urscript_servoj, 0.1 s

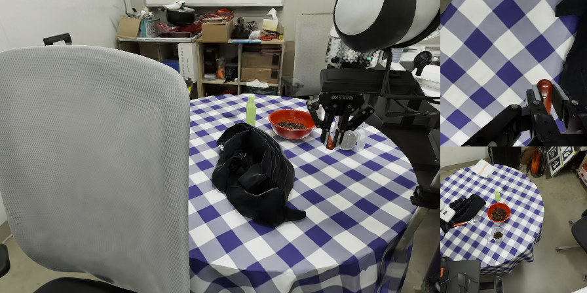R joints 3 22 -17 -149 27 169 37, 398 -148 148, 0 -1 -100, 97 24 0, 18. Camera 401 402 439, 37 -77 -52, -90 -43 -1
servoj([0.0468, 0.3808, -0.2998, -2.5936, 0.4668, 2.9433, 0.6467])
rq_move(202)

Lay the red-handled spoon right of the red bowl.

servoj([-0.0181, 0.3221, -0.3507, -2.5734, 0.3631, 2.8640, 0.4672])
rq_move(255)
